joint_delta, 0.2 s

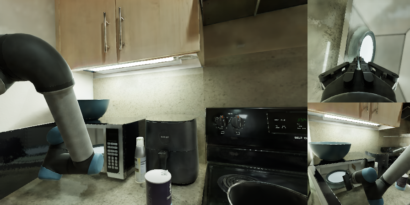R joints -161 -48 110 -208 -91 -90, 641 365 43, 78 26 -57, 53 18 82, 6. Camera 22 -299 326, 92 39 0, 39 -92 -3

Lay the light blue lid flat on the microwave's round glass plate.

R500503500495500500495
